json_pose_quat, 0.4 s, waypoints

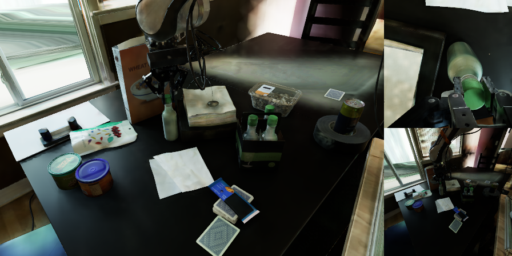R 671 23 157, 0 0 -100, 52 85 0, 25. Camera 198 505 534, 50 -63 -59, -80 -60 -3
{"arm": {"position": [0.671, 0.023, 0.157], "rotation": [0.000, -0.269, -0.963, -0.001], "gripper": 0.025}}

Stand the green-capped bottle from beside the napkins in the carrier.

{"arm": {"position": [0.658, 0.019, 0.305], "rotation": [0.002, -0.281, -0.960, -0.001], "gripper": 0.000}}
